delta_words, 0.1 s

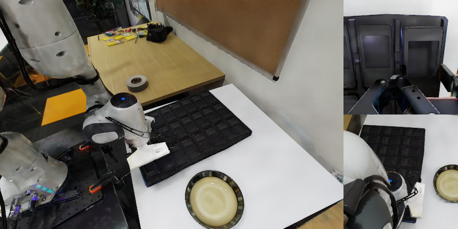R -165 628 346, 0 100 0, -90 0 -43, 51. Camera 696, -7 71 70, 100 10 0

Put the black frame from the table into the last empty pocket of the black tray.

R right 1 down 1 near 2 tipaway 0 close 16
